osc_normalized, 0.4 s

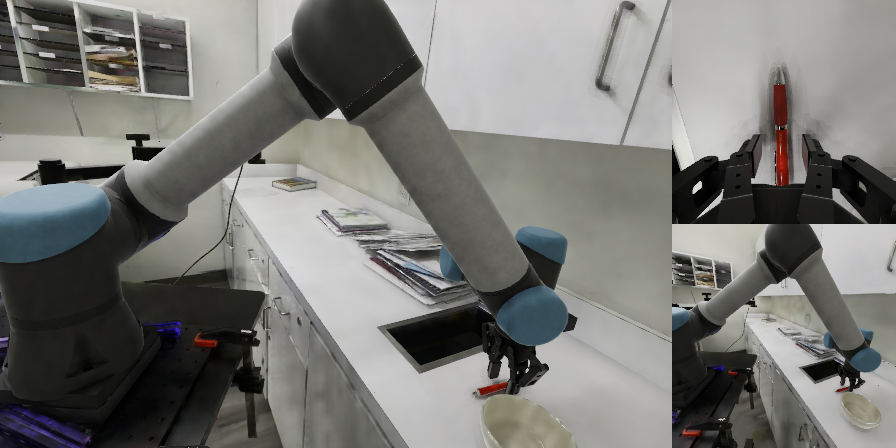R 688 141 27, 0 0 -100, 32 -95 0, 37. Camera 338 -369 490, 1 95 -32, 100 1 7

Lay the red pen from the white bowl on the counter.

[-0.001, 0.000, 0.298, 0.000, 0.000, 0.000, -0.99]
